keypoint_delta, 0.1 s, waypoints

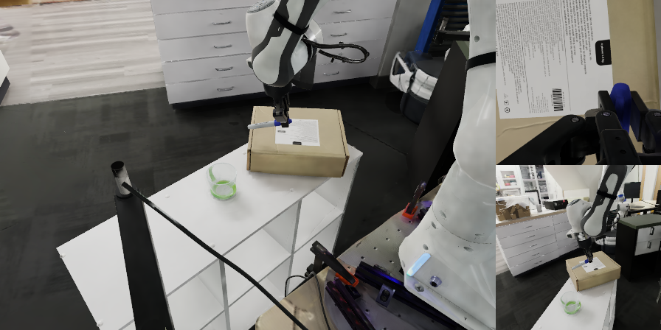R 112 598 827, 25 97 7, -19 12 -98, 17. Camera 769, 0 68 73, 100 0 0

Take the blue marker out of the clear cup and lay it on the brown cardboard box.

R558494518456510479454504514
